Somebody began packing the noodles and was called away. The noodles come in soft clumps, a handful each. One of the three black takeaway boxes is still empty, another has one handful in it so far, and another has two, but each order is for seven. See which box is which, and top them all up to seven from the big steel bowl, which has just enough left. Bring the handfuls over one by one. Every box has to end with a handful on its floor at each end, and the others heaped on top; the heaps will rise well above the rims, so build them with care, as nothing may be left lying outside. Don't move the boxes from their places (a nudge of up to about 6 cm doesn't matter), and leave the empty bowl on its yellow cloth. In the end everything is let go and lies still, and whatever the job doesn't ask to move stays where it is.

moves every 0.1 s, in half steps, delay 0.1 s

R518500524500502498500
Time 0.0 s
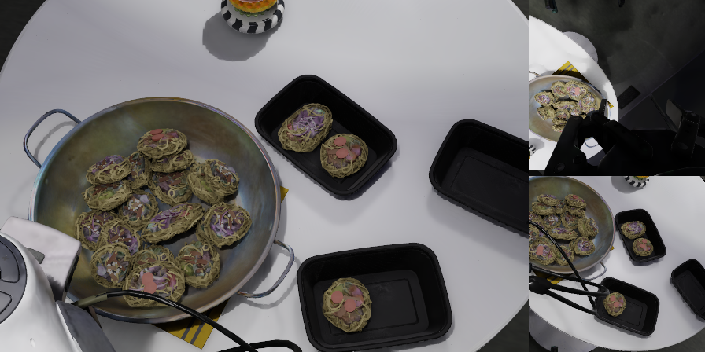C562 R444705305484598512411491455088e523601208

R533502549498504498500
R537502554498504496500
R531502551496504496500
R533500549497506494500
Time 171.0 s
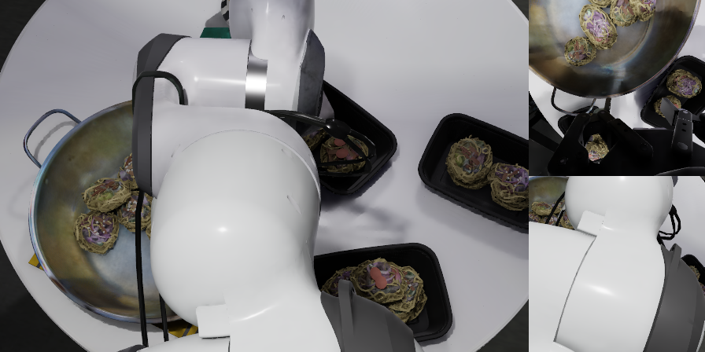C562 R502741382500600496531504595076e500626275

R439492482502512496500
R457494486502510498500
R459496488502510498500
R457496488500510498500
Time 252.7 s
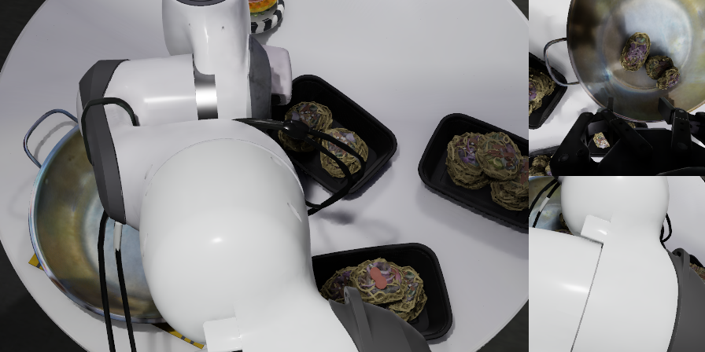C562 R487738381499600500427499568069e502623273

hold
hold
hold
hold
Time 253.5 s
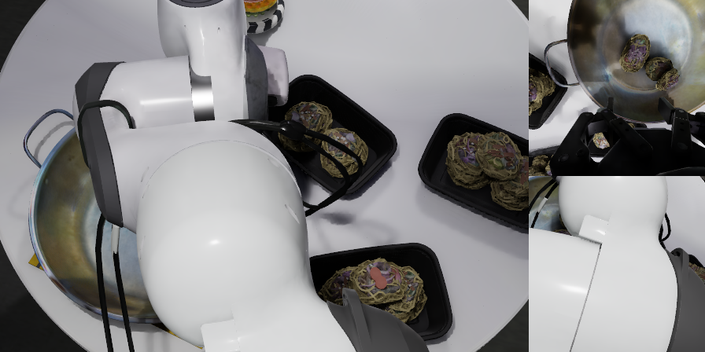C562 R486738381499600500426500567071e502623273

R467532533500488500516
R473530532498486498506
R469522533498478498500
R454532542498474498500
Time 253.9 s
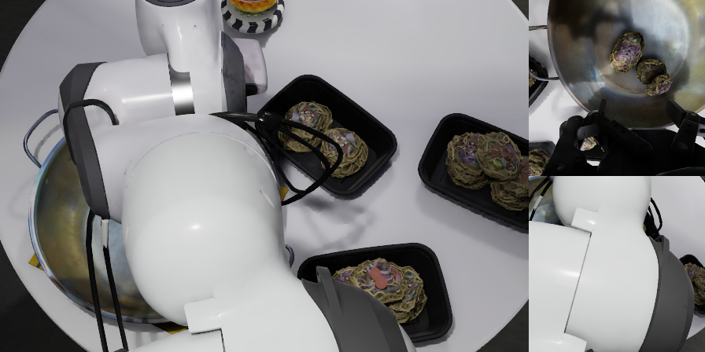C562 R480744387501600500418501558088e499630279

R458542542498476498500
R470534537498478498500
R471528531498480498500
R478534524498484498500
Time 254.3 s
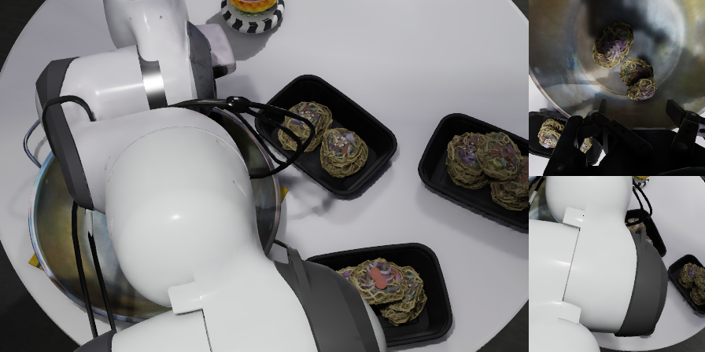C562 R472752394503600500410503542088e496641286

R482540520498488498500
R489540515498492500500
R491536511500494500500
R498534504
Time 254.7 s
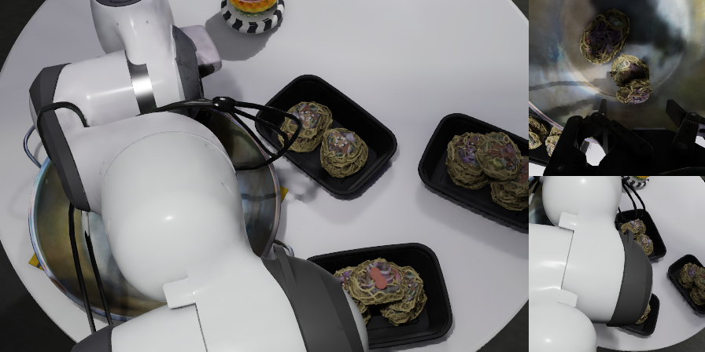C562 R468760398504600500406504535088e494650290

R500532504
R500522502
R500516504
R498514502
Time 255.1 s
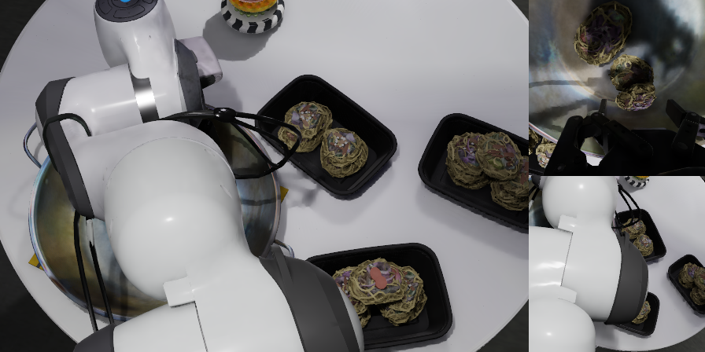C562 R469765398504600500406504534088e494653291

R498518502
R498516502
R498512502
R500512502
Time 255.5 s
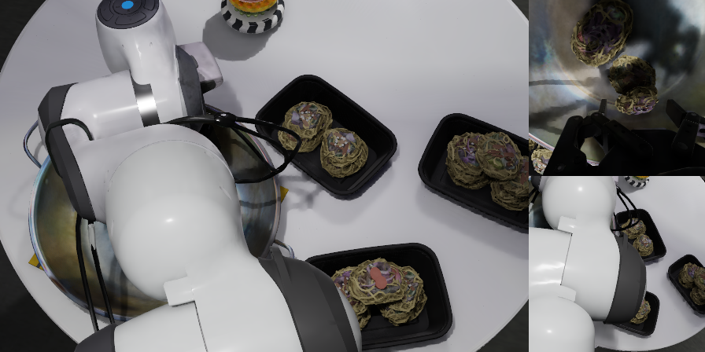C562 R469768398504600500406504534088e493655292

R500516502
R500516502
R498506502
hold
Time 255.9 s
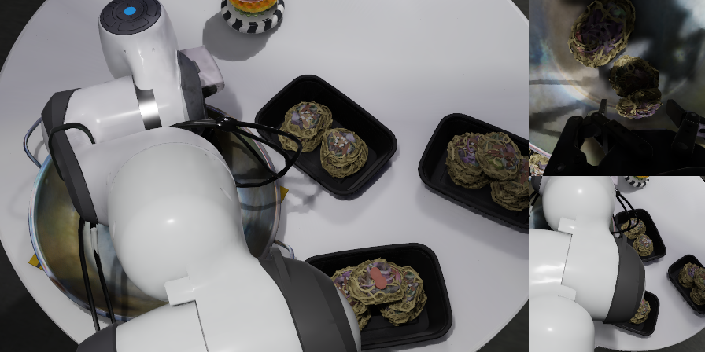C562 R469771398504600500406504534088e493656292

hold
hold
hold
R498500500498500502460
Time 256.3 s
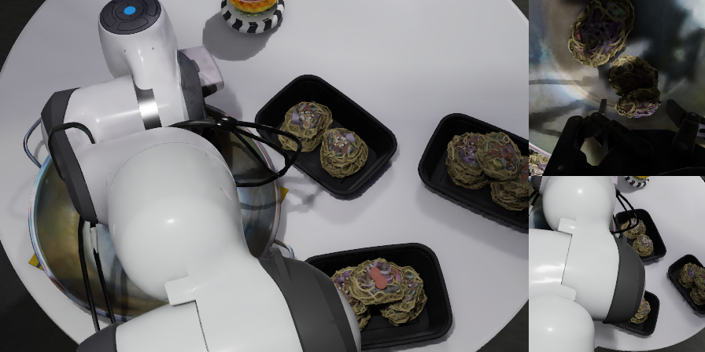C562 R469771398504600500406504534088e494656292

R498500500498500502460
R498500500500500500460
R500500500500500500460
R500500500500500500460
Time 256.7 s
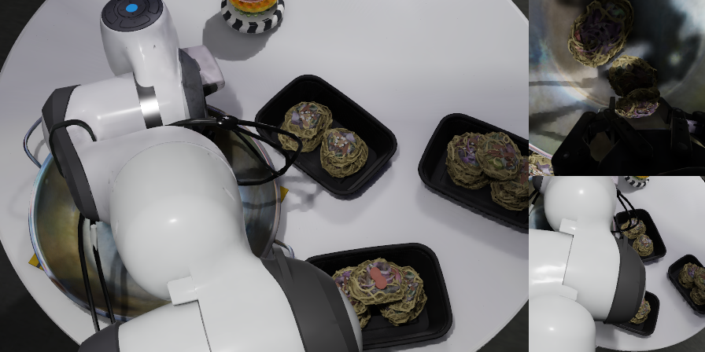C562 R468770398504600499406504534063e494657292

R500502500500500500460
R500500500500500500460
R500496500500500500460
R500488500500500500460
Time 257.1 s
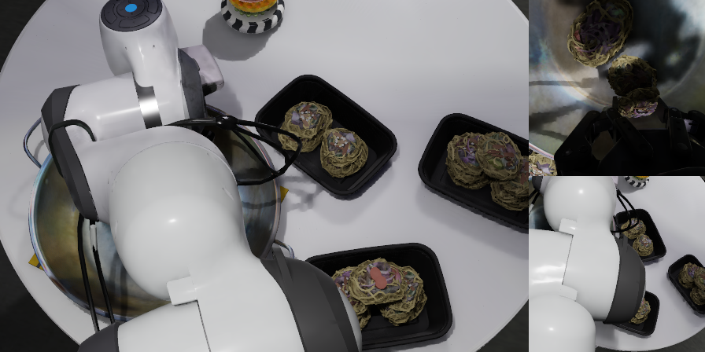C562 R468770398504600499406504534057e494657292

R500478500
R498466498
R498458498
R500448500
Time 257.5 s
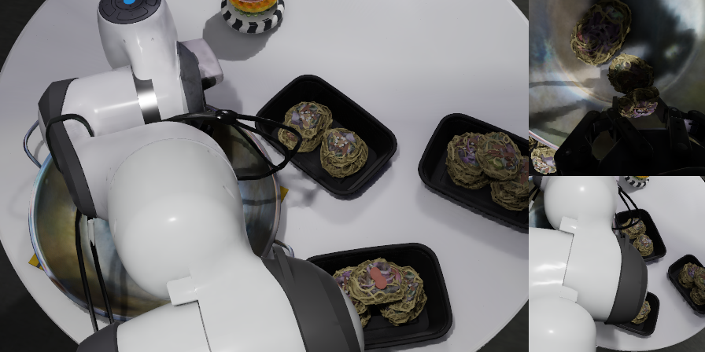C562 R468766399503600500406503534057e494654291

R502440502
R509422511504500500490
R514410517506500503490
R524406520506500503490
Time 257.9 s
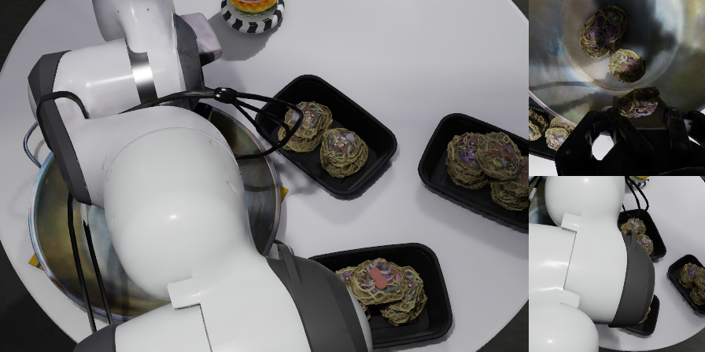C562 R469753401503600502406502535057e495648289

R526408523506500503490
R513448515
R502484502
R496508498
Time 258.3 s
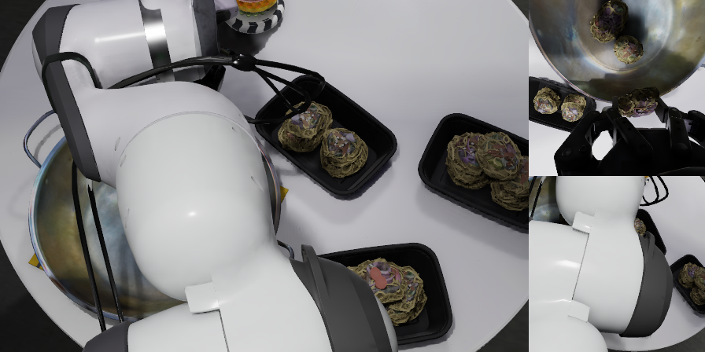C562 R473738404501600505406499535057e498642287

hold
R500494502
R500494500
hold
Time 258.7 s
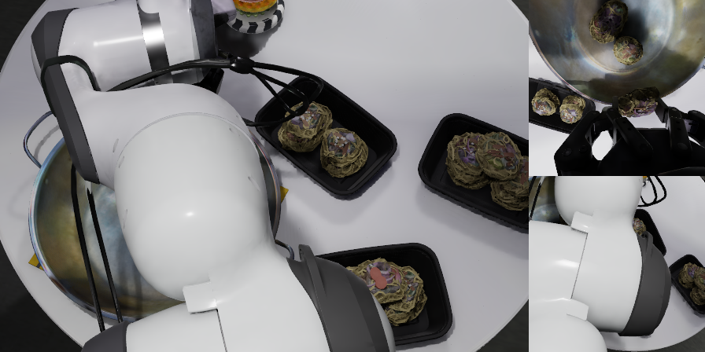C562 R472739404501600505406499535057e498642287

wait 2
R530502499504500498490
R560506498508502497490
R565506496510502499490
R557506495512502497490
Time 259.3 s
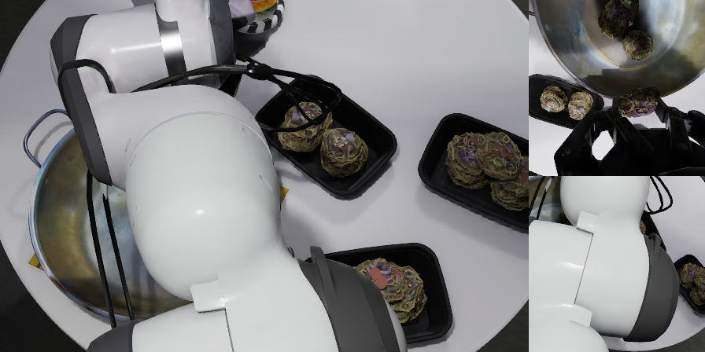C562 R478739404503600508407500536057e499640286

R557506497516504496490
R571508497518504496490
R573508495518504496490
R571506497520504496490
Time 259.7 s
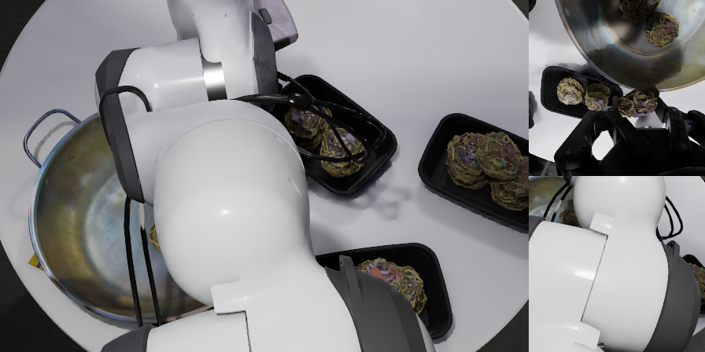C562 R494740404505598519408497539057e503632282

R557506495518504496490
R557508493518504496490
R563504496518504496490
R548504499515502495490
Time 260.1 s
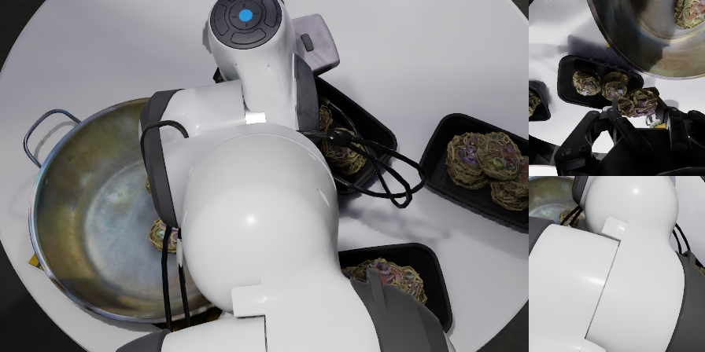C562 R507741403509594532409494541057e505628279

R547506496514502497490
R548504501516502498490
R565512496516502498490
R561518496514502497490
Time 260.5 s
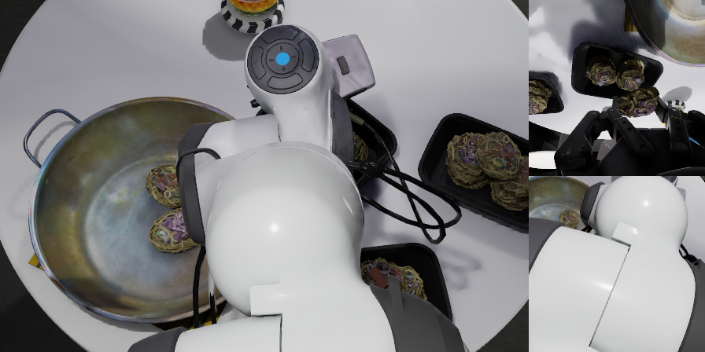C562 R518743403511590541410492543057e507627278

R542522502512502497490
R536530503510500497490
R526538504506500499490
R524536506
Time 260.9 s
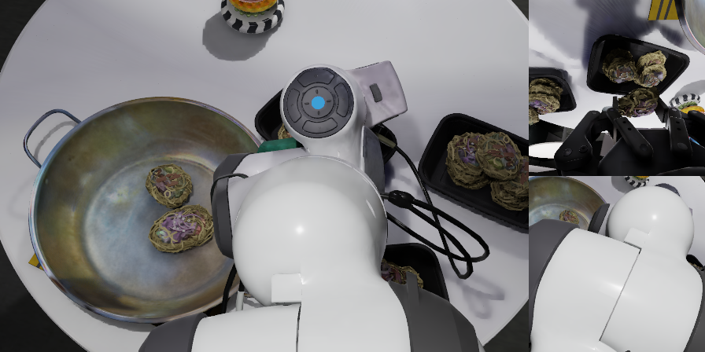C562 R527747403514587547411490544057e509629280

R511536509
R505532511
R501522506
R499516506
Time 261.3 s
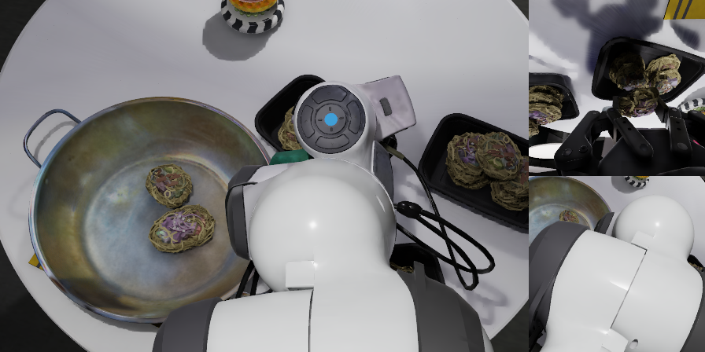C562 R531754403514587548411490544057e511633284

R500514504
R497520506
R497516506
R497512506
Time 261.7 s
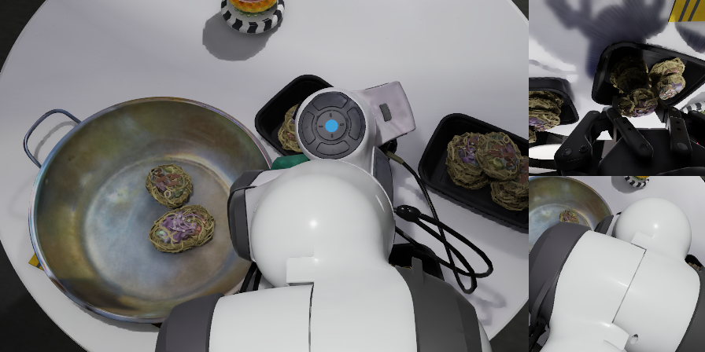C562 R531758404514587548411490544057e511636286

R500510504
R500514504
R497516506
R498508504
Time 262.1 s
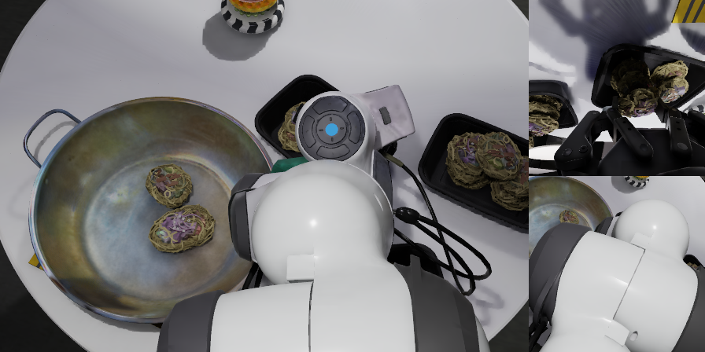C562 R532761404514587548411490544057e512638287

R498502504
hold
hold
hold
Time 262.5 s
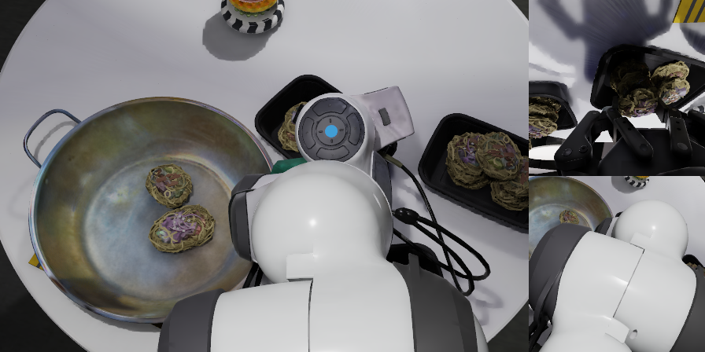C562 R532761404514586548411490544057e512638287

hold
R498500500502500500514
R500500500502500500513
R500502500500500500513
R500500500500500500506
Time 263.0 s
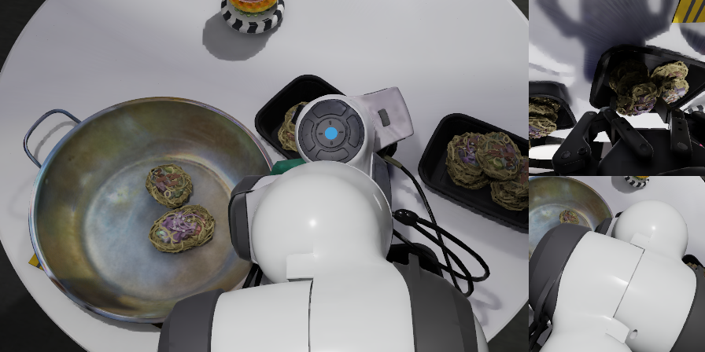C562 R531761405514586549411489544066e512638287

R498482498
R499464494
R493440487
R490428483
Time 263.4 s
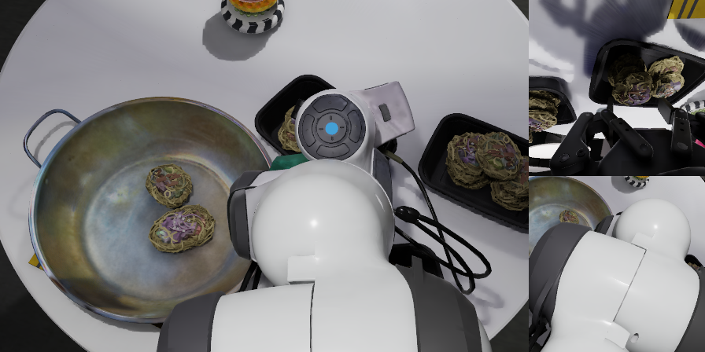C562 R531756404513586550411489544069e511635285

R460430478490492497500
R436436472482486496500
R424460475478484498500
R432482479478484498500
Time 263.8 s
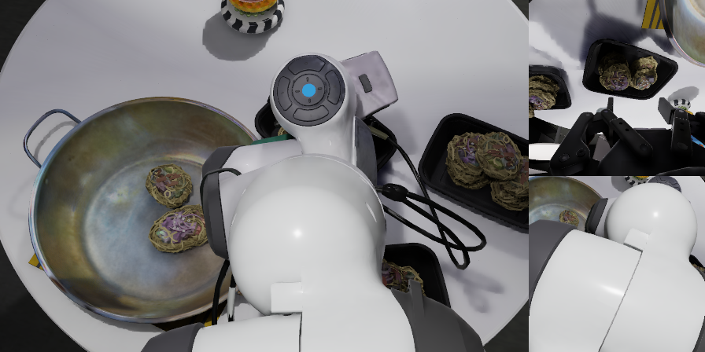C562 R521743400511589543408493538069e509626277

R453502489484488496500
R449500491484486498500
R439496486478482498500
R455494490484488500500
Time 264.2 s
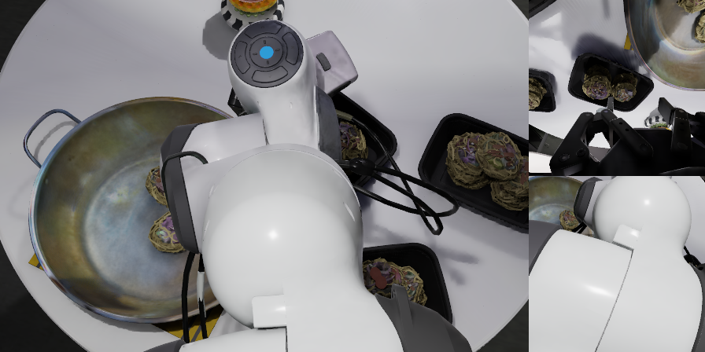C562 R509742397508594532404499527069e507624275

R458492494486488501500
R453500486482484500500
R435496486478484502500
R438490492482484502500
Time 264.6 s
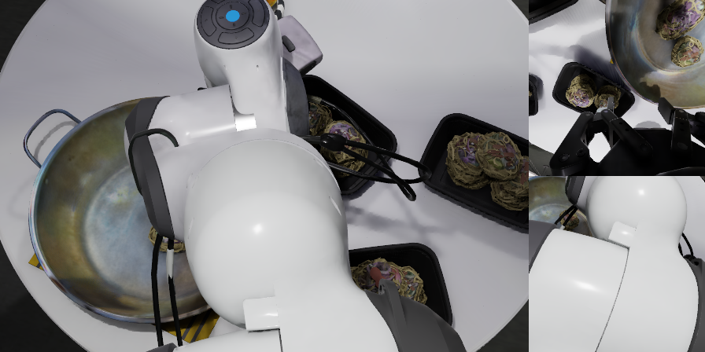C562 R497741394505598520401502516069e506625276

R455498492484486500500
R455500490486486501500
R457496492488488501500
R459496492490490503500
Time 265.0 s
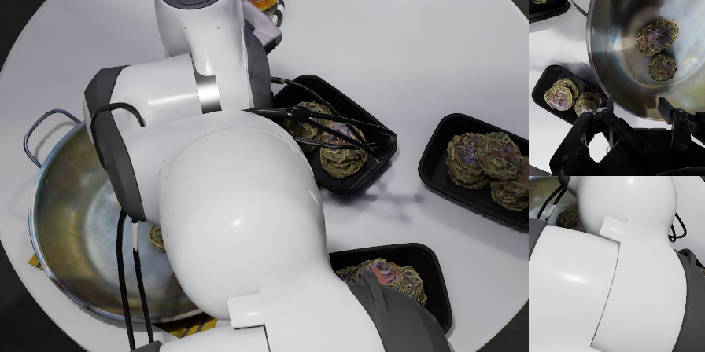C562 R486740392503600510400502505069e505627278

R465498493492492501500
R468498495492494501500
R480498496
R484498498496498502500
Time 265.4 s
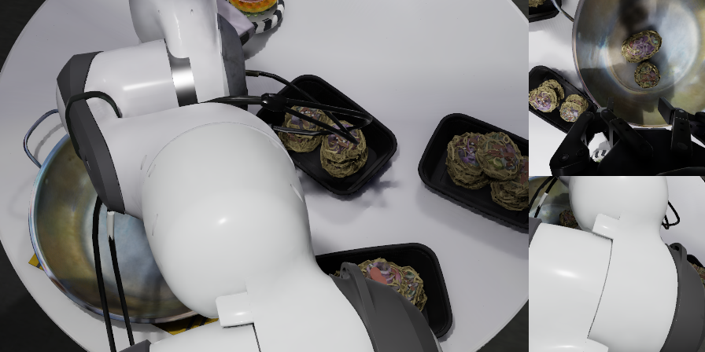C562 R479739390501600504400501499069e503629279

R486500497
R482500496496498500500
R490500497
R492500499498498500500
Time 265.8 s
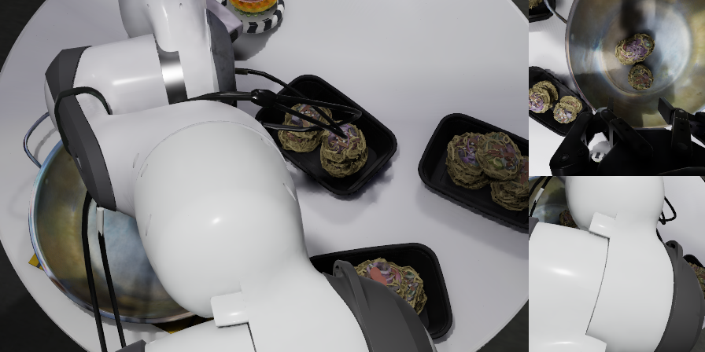C562 R476739389500600502400500497069e502630279

R492500499
R486498497498498500500
R486498497
R494500499
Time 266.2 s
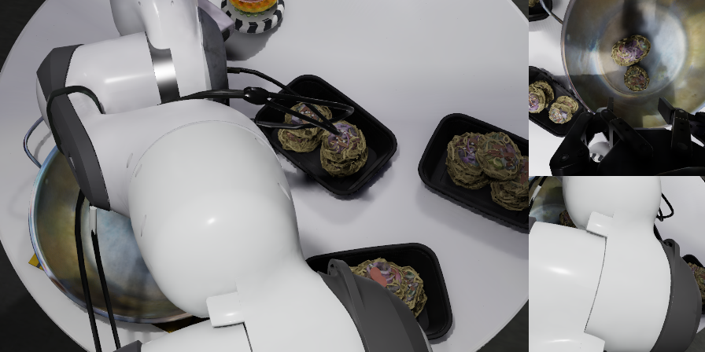C562 R473738389500600501400500496069e502630280

hold
R504502500
hold
hold
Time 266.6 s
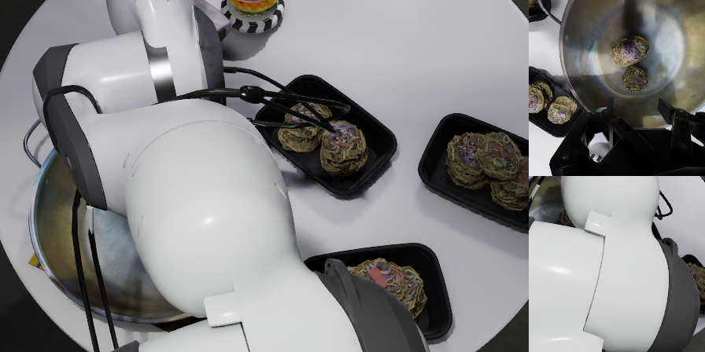C562 R473738389500600500400500496069e501631280

hold
R494526501500492500519
R486554503500486500519
R482570504500482500515
R483564506500480500506
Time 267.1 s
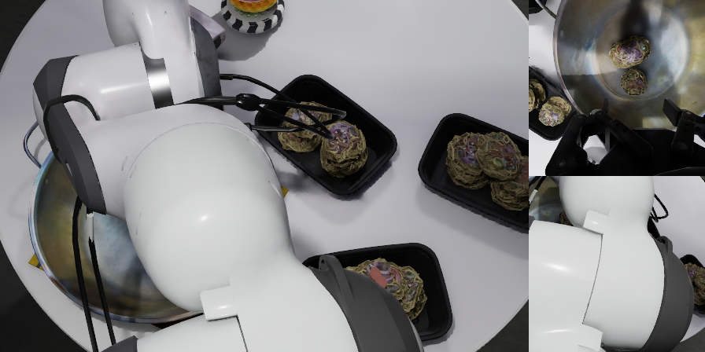C562 R471743389500600500400500491082e501632281

R485548505500480500500
R488546503500482500500
R492548503500486500500
R494544503500488502500
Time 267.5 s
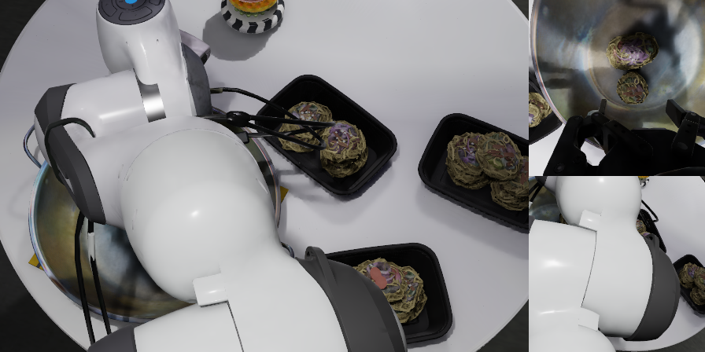C562 R468755389501600500403501477088e499639285

R496540504500492502500
R498538502500496500500
R498536502
R498532502
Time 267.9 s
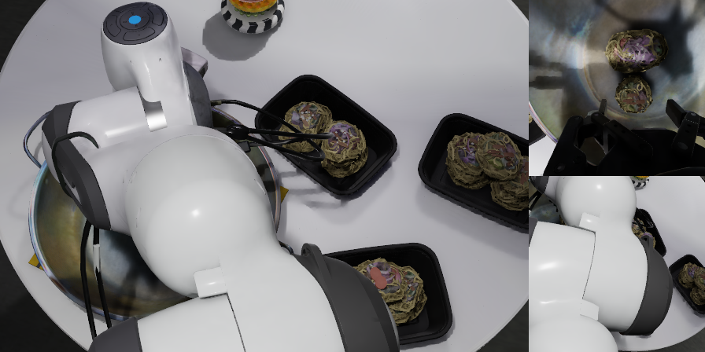C562 R468764389500600499404500471088e499644288

R500518502
R500514502
R500514502
R500518502
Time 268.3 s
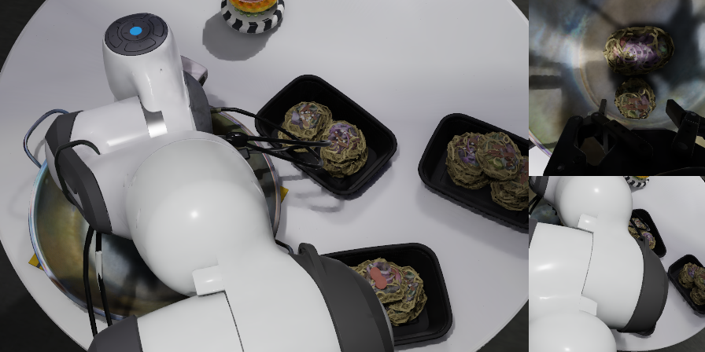C562 R468770389501600499404500471088e498647290

R500514502
R500510502
R500510500
R500516500
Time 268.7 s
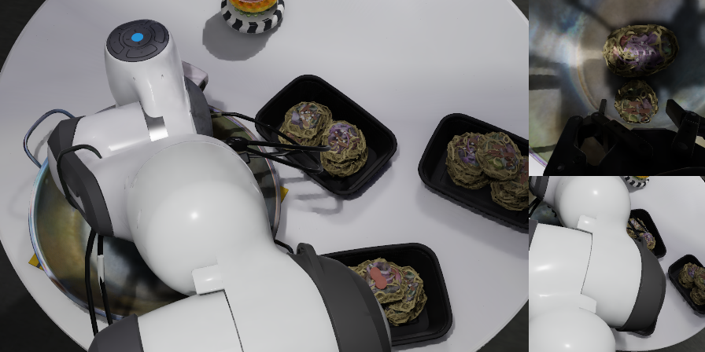C562 R468772389501600499404500471088e498648290

R500514502
R500506502
hold
hold
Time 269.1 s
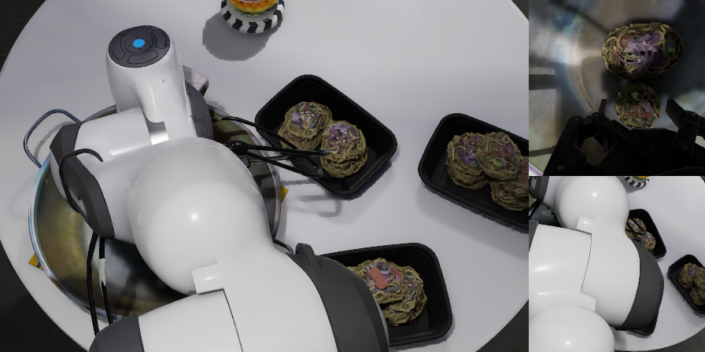C562 R468775389500600499404500471088e498650291

hold
R500498500500500500460
R500498500500500500460
R500498500500500500460
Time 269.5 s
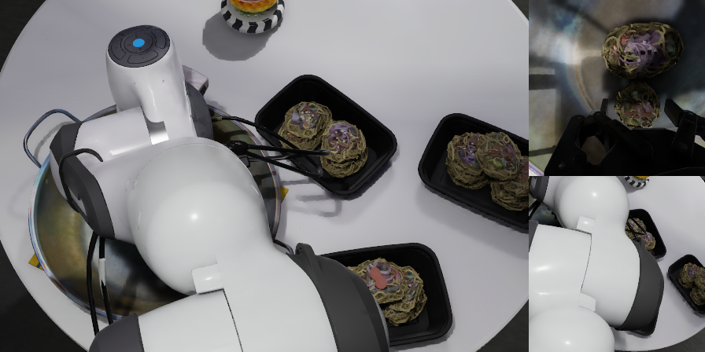C562 R467774390500600499404500471079e498650291

R500500500500500500460
R500500498500500500460
R500502498500500500460
R500500498500500500460
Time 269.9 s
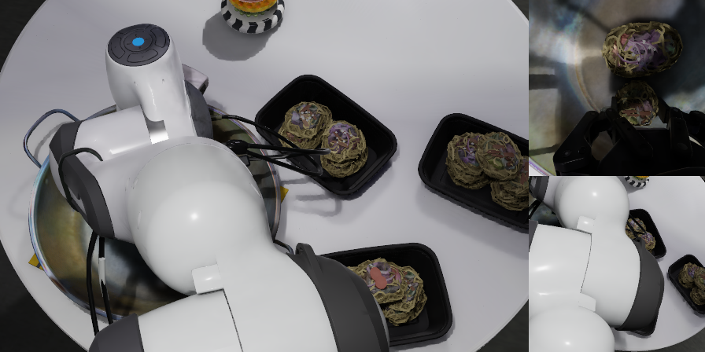C562 R467774390500600500404500471060e498650291

R500498498500500500460
R500488498500500500460
R500478500
R500464502
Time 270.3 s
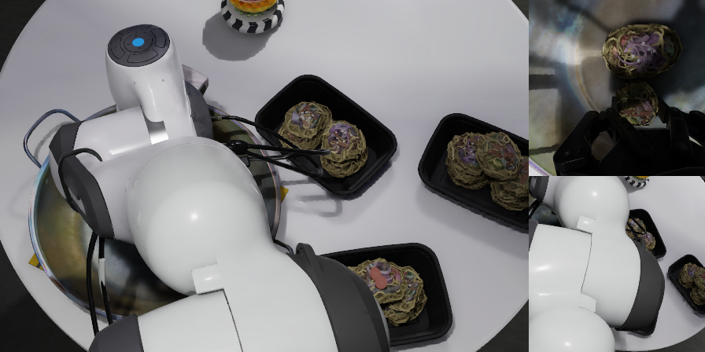C562 R468773389500600500404500471059e498649290

R500458500
R502448500
R502440502
R519424512500506502490
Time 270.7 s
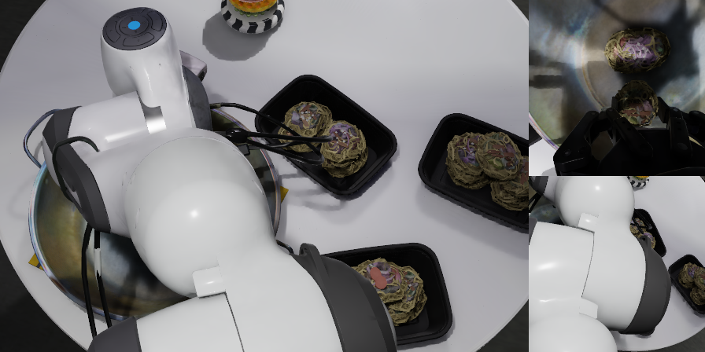C562 R468765390501600500404501471059e499644288

R536418520500510502490
R554420527500510502490
R555426531500510502490
R555430533500508502490
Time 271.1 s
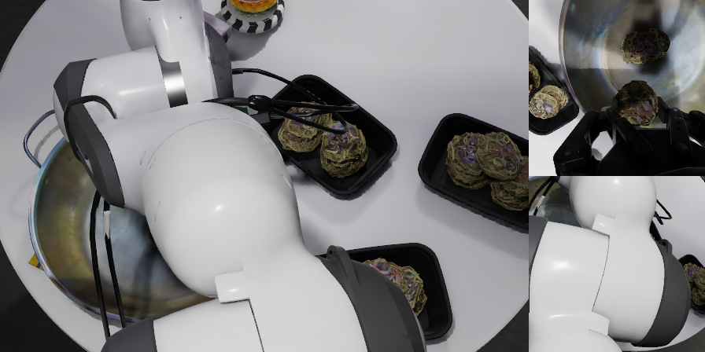C562 R476749394500600500403500478059e503638286

R559428534500506502490
R532456519
R505486507
R488506499
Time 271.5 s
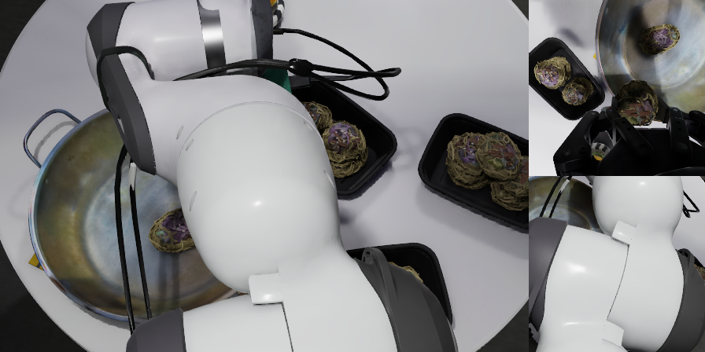C562 R486738399500600500402500481059e507636285

R496500504
R504492504
R502494502
R496498502
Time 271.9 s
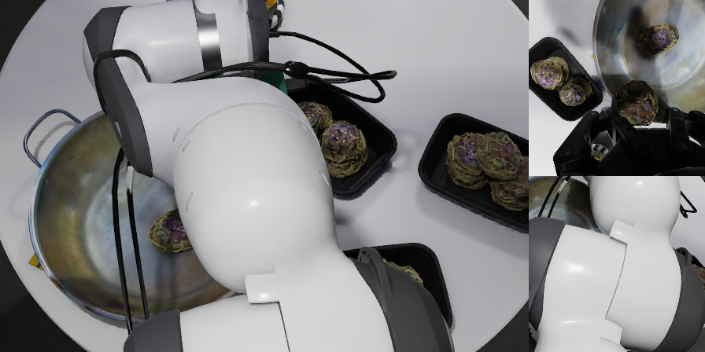C562 R485738399500600500402500481059e506637285

hold
hold
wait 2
R527502515500506500490
R554504527500510498490
